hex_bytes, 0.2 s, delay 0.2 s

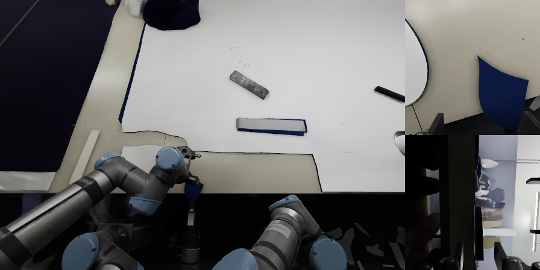R -53 871 41, 1 0 100, 0 -100 0, 38. L -91 776 139, 2 100 -2, 96 -2 -28, 88. Camera 875, -1 91 42, 100 1 0

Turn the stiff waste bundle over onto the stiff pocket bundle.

7FF802821800800800B8587A54A7097B5848876002
